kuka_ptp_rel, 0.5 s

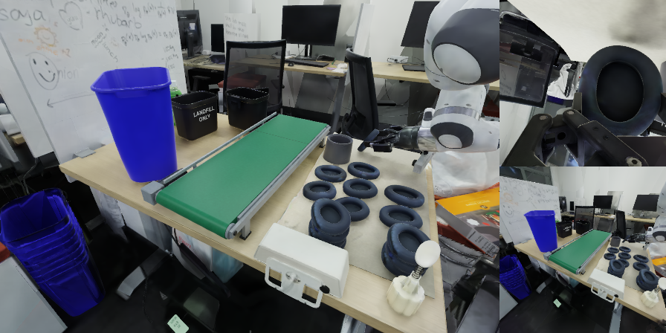R joints 10 62 -50 -112 146 106 -149, 649 -338 72, 92 8 -38, -18 95 -25, 75. Camera 180 481 465, 72 -45 -53, -53 -85 0

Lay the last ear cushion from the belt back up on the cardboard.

PTP_REL {A1 0.40, A2 0.49, A3 -0.48, A4 -0.05, A5 0.36, A6 -0.32, A7 0.38}
GRIP(55.2)
